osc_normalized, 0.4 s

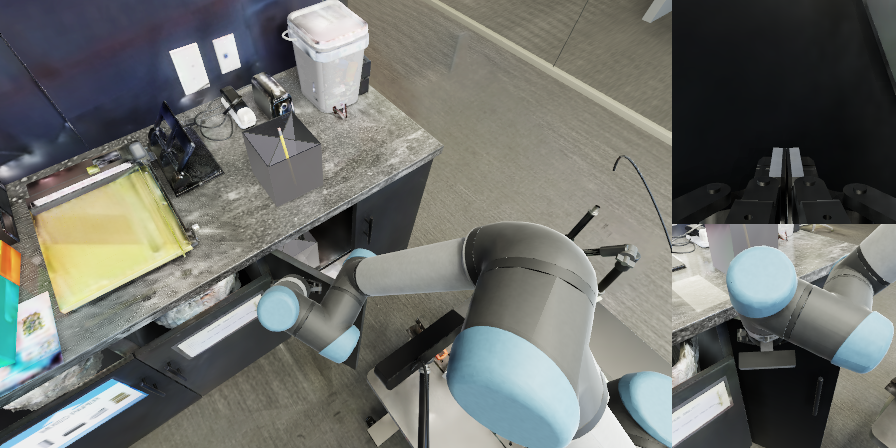R 599 341 -63, 46 -34 -82, 59 81 0, 1. Camera 201 475 812, 47 -29 -83, -53 -85 -1

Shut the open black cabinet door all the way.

[0.047, -0.082, -0.009, -0.014, -0.025, 0.068, 0.99]
